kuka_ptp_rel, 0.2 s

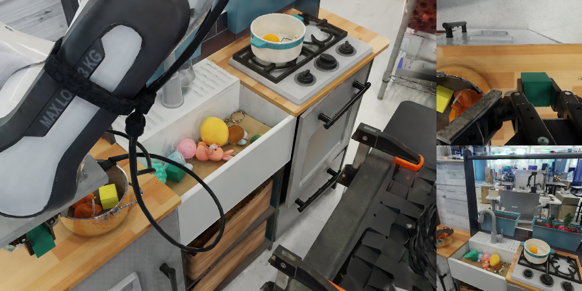R joints 14 63 11 -79 -16 142 39, 656 288 258, 1 1 -100, 14 99 2, 29. Camera 240 422 823, 41 -55 -72, -80 -60 0

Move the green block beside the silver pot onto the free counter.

PTP_REL {A1 -0.28, A2 1.63, A3 1.19, A4 2.75, A5 -1.35, A6 -1.68, A7 -7.12}
GRIP(0.0)
